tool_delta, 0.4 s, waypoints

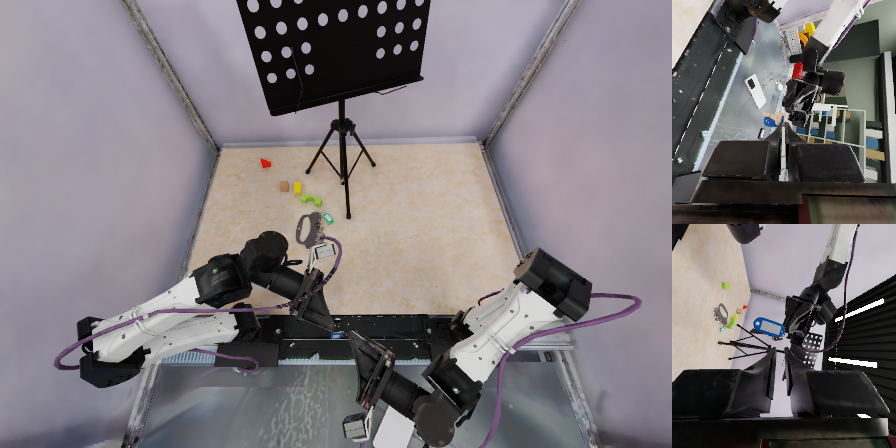R 13 594 61, -85 6 52, -19 -96 -21, 13. L -35 583 93, 88 34 -34, 21 -90 -37, 2. Camera 860, -3 87 48, 100 4 0

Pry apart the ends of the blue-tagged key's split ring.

R516509483506528499499 L481499517469492502498
